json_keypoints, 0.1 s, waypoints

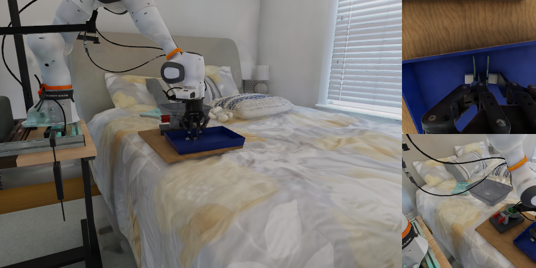R 535 -276 46, 1 2 -100, 99 -16 1, 25. Camera 164 -1309 344, 35 90 -25, 93 -36 0
{"arm": {"points": [533.6, -278.6, 165.9, 512.8, -272.6, 45.7, 557.5, -279.7, 46.1]}}

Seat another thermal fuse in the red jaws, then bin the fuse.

{"arm": {"points": [534.2, -278.7, 165.1, 515.3, -273.3, 44.7, 559.2, -280.4, 45.7]}}
